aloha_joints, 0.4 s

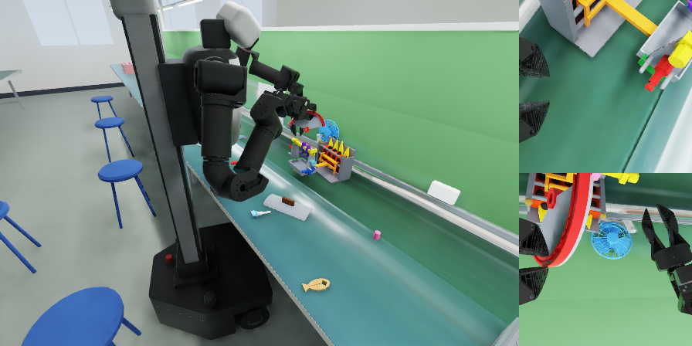R joints 5 -26 22 -152 67 12 60, 410 -37 347, 77 53 -35, 34 12 93, 11. L joints 90 123 73 -86 4 -16 -61, 477 237 139, -1 -26 -97, -71 68 -18, 25. Camera -78 -940 647, 23 83 -51, 96 -27 0
[1.564, 2.154, 1.268, -1.509, 0.064, -0.284, -1.066, 0.27, 0.088, -0.459, 0.385, -2.660, 1.168, 0.216, 1.050, 0.12]

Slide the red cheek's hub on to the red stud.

[1.564, 2.154, 1.268, -1.509, 0.064, -0.283, -1.066, 0.26, -0.129, -0.418, 0.567, -2.441, 0.918, 0.295, 0.988, 0.00]
